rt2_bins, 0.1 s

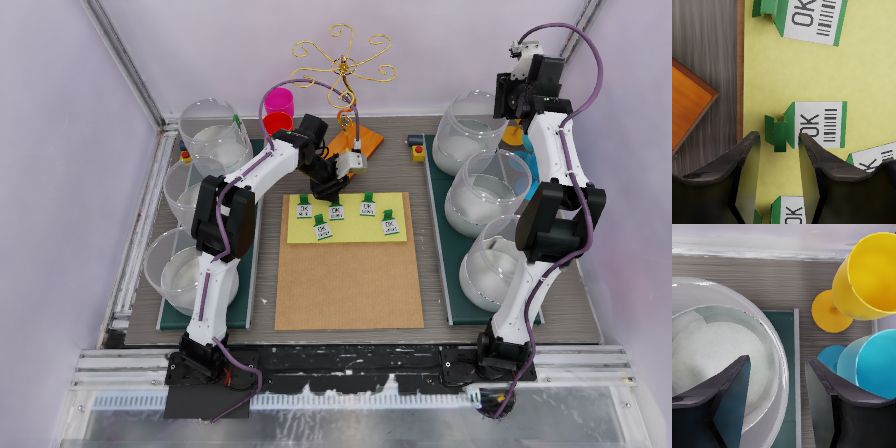R 574 -396 219, 84 -4 -54, 0 -100 8, 42. L 429 28 60, 4 -60 -80, -100 -6 0, 27. Camera -169 8 955, 49 2 -87, -1 -100 -2

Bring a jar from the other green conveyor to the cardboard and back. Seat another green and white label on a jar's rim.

0 128 128 128 128 128 128 138 128 128 128 128 128 128 179
